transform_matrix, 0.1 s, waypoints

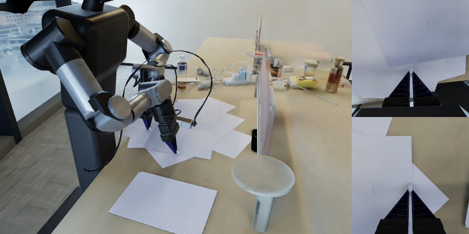R 322 -9 15, 34 1 -94, 2 -100 -1, 8. L 146 139 19, 0 0 -100, -13 -99 0, 8. Camera 581 -944 694, -23 85 -47, 96 26 0
right matrix: 0.939 0.016 0.343 0.322 0.013 -1.000 0.012 -0.009 0.344 -0.007 -0.939 0.015; gripper: 0.008
left matrix: 0.991 -0.131 0.003 0.146 -0.131 -0.991 -0.003 0.139 0.003 0.002 -1.000 0.019; gripper: 0.008

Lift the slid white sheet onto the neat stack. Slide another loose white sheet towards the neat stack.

right matrix: 0.941 0.027 0.338 0.321 0.026 -1.000 0.007 -0.011 0.338 0.002 -0.941 0.013; gripper: 0.000
left matrix: 0.993 -0.121 0.008 0.146 -0.121 -0.993 0.006 0.140 0.007 -0.007 -1.000 0.018; gripper: 0.000
